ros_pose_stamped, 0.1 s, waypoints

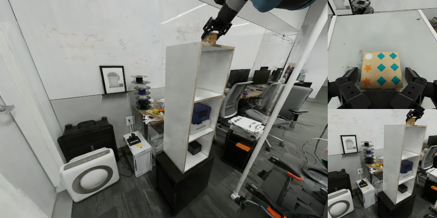R 665 -87 330, 70 -8 -71, -12 -99 0, 85. Camera 172 510 216, 77 -49 -40, -52 -85 3
pose: {position: {x: 0.6645, y: -0.0868, z: 0.3300}, orientation: {x: 0.923, y: -0.053, z: 0.380, w: 0.024}}
gripper: {position: 0.0848}

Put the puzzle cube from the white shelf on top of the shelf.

pose: {position: {x: 0.6110, y: -0.0802, z: 0.3847}, orientation: {x: 0.922, y: -0.053, z: 0.382, w: 0.025}}
gripper: {position: 0.0849}
